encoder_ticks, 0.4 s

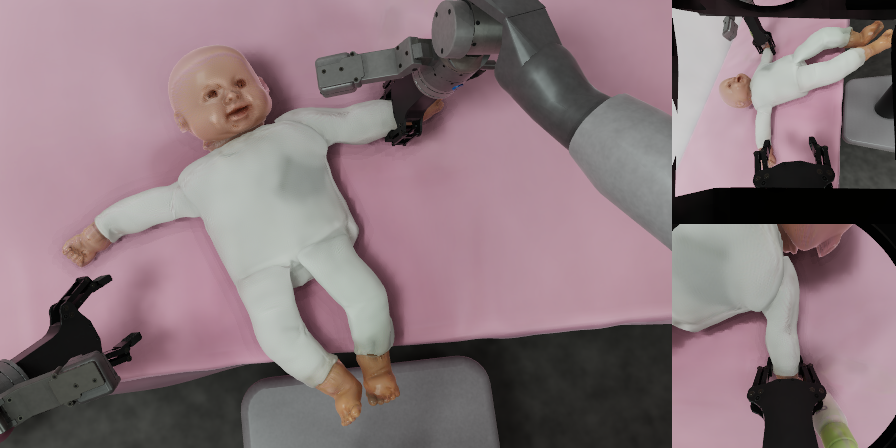R joints 67 13 -91 -41 17 20 59, 523 -66 18, 0 29 -96, 100 0 0, 43. L joints 26 105 37 -110 -24 -28 7, 306 292 96, 51 -61 -61, -85 -26 -45, 71. Camera 185 51 1018, 20 -3 -98, -13 -99 0
2812,2192,1013,1581,2239,2276,2725,43,2345,3237,2465,791,1774,1728,2127,71

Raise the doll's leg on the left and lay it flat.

2812,2192,1013,1581,2239,2276,2725,36,2354,3207,2535,735,2023,1778,2323,72
